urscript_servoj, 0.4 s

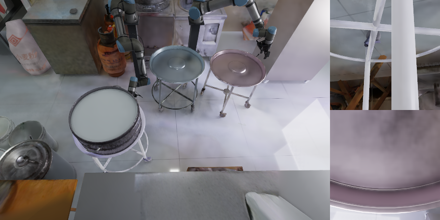R joints 161 -154 -75 -33 93 154, -365 -1049 -79, 1 -14 -99, 99 12 0, 87. L joints 105 -209 -29 25 66 195, -871 362 -320, -83 17 -53, -21 -98 1, 88. Camera -1945 28 1188, 57 -2 -82, -1 -100 1
servoj([2.8092, -2.6802, -1.3037, -0.5712, 1.6274, 2.6954]) # right
rq_move(1) # right
servoj([1.8338, -3.6446, -0.5143, 0.4301, 1.1569, 3.3965]) # left
rq_move(0) # left

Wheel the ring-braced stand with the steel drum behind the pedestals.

rq_move(0) # right
servoj([1.7984, -3.6812, -0.4165, 0.3779, 1.1863, 3.3753]) # left
